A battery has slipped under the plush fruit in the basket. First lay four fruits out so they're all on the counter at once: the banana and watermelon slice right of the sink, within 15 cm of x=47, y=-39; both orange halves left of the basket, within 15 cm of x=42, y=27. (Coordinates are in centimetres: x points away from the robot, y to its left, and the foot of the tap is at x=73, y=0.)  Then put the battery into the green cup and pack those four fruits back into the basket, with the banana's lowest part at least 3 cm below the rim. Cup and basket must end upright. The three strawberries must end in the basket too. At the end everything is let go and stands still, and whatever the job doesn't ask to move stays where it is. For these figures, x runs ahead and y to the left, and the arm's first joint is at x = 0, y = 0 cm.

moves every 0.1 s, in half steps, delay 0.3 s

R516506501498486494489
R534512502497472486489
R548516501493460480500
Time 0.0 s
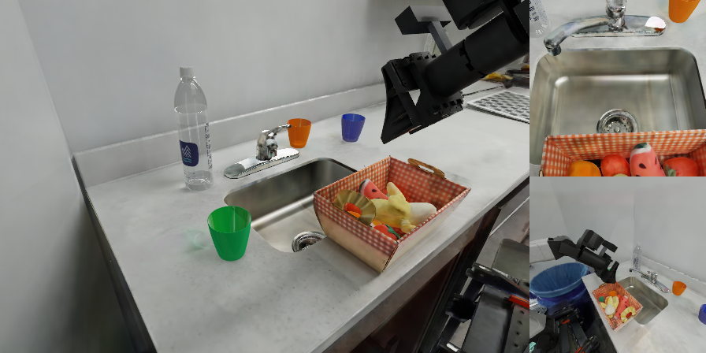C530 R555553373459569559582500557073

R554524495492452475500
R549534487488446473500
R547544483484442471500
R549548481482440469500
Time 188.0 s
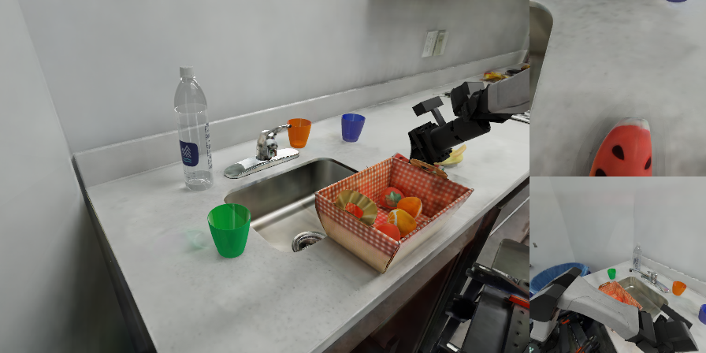C530 R598602431456570556578499562040

R502500498500500500505
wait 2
R504456494
R507410488
R498376472506488502500
R488346461516474503500
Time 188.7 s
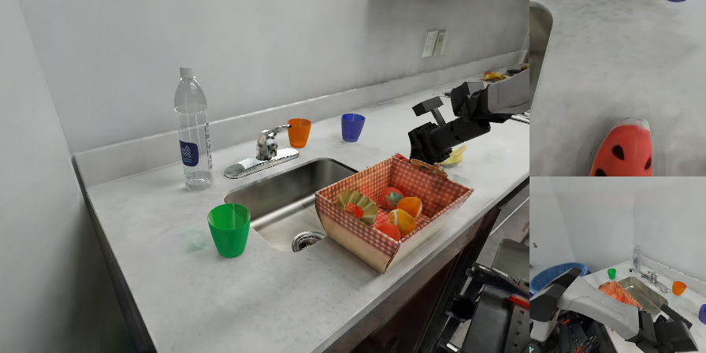C530 R598602431456570556578499562040

R481328451526460506500
R482358467524466508500
R476366462525460510500
R469380450523456510500
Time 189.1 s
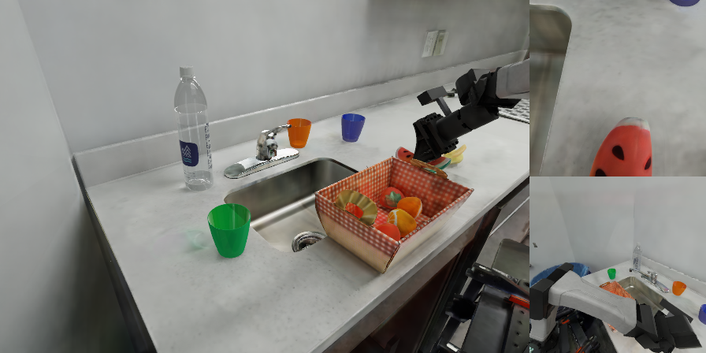C530 R598595427454573551576502565040

R464374434523448510500
R459368421527446512500
R455366415531444512500
R452390405531446514500
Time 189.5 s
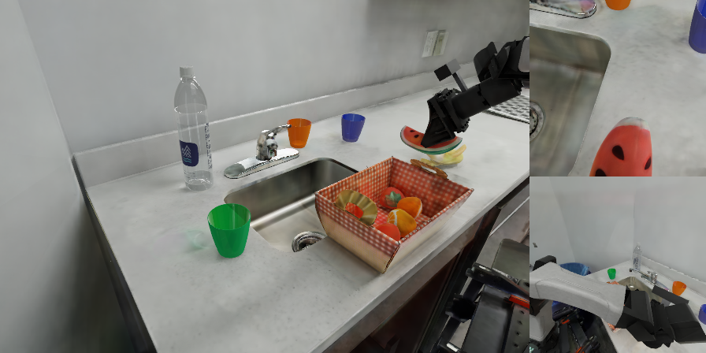C530 R596578421442567547563499578040

R450414403529446514500
R459438419525458512500
R459462417521460511500
R458474411521462511500
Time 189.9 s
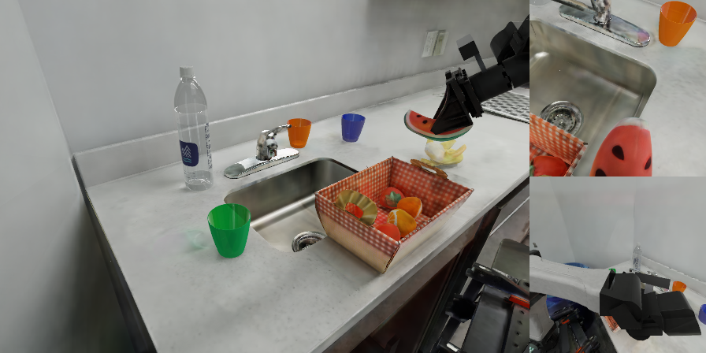C530 R591564410429560537542494590040

R459476415521464511500
R456474413525462512500
R457472417527464512500
R457474419527464512500
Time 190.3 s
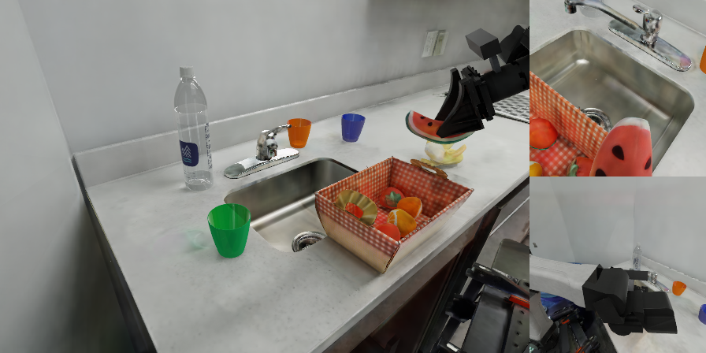C530 R586562397421555526525491596040

R464474442523472512500
R467474452523476512500
R471476458521480509500
R471476456521482509500
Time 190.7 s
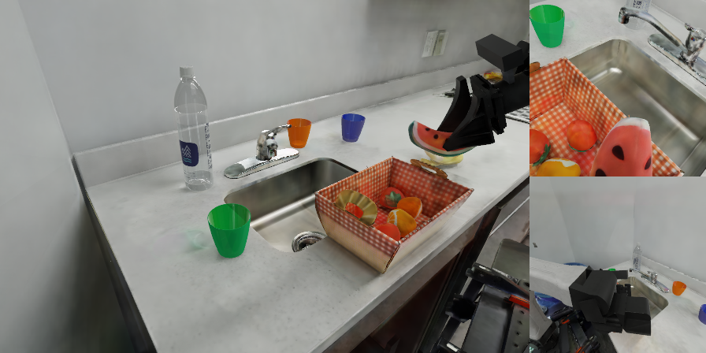C530 R582562385416552516511486598040

R472474462519482509500
R476472470519484509500
R478474475517488509500
R480478475515490509500
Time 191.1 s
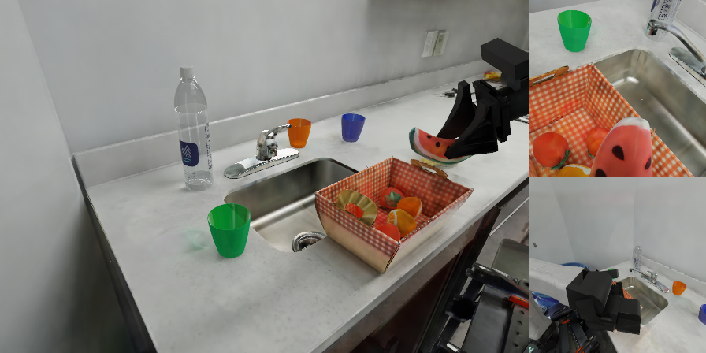C530 R579563378414549511502483598040

R480478475516490507500
R479476477516490507500
R481474481516490507500
R485476487516494507500
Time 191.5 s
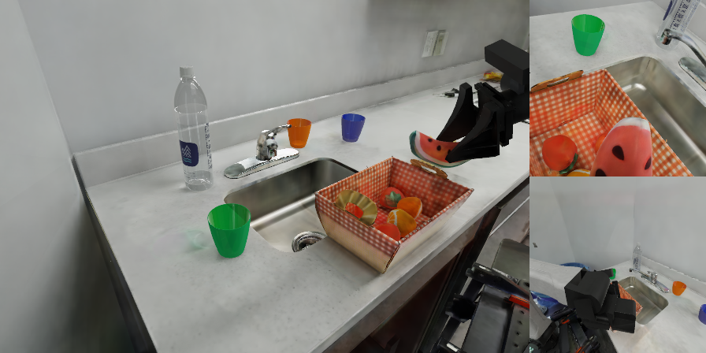C530 R577563375413548508497480598040

R487476491513496509500
R488476493513498509500
R488474495514498507500
R488476495514498507500
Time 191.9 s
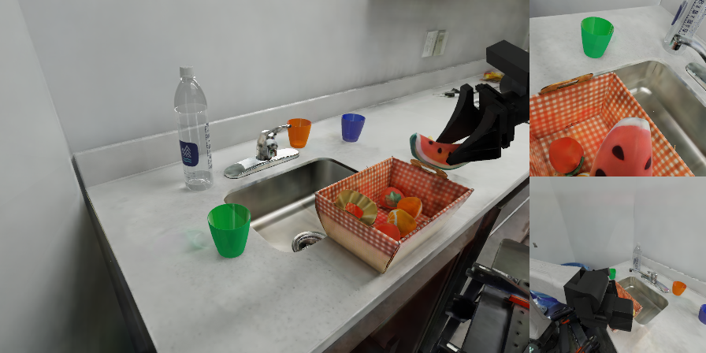C530 R577563373412548505494479597040

R490478497512498505500
R492486501508498505500
R496496504
hold
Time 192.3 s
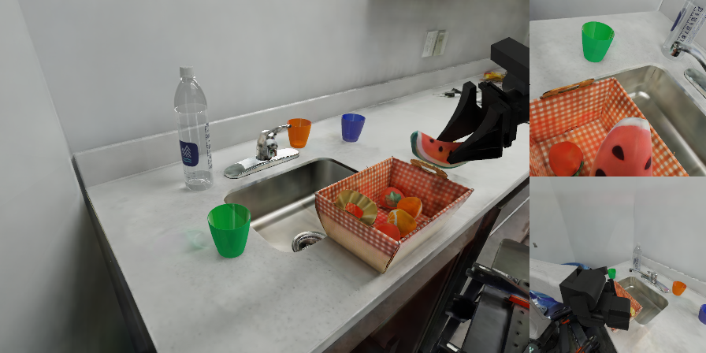C530 R576562372412546506494476597040

hold
hold
hold
hold
